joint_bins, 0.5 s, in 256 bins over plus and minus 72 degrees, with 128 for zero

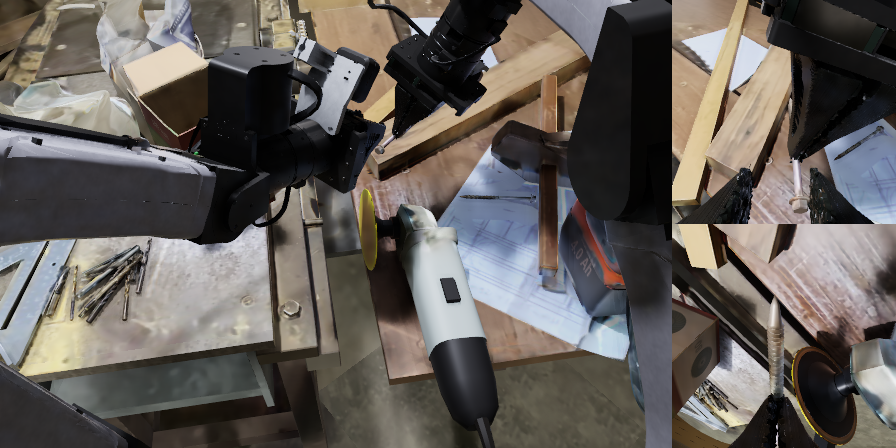R joints 20 134 130 -79 -25 52, 424 5 137, -4 43 -90, -51 -78 -35, 4. L joints -20 85 39 24 13 6, 390 44 164, 77 -52 -37, -57 -82 -1, 30. Camera -83 0 567, 63 12 -77, 11 -99 -6

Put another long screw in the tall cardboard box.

128 127 129 129 128 128 0 128 128 128 128 128 128 85
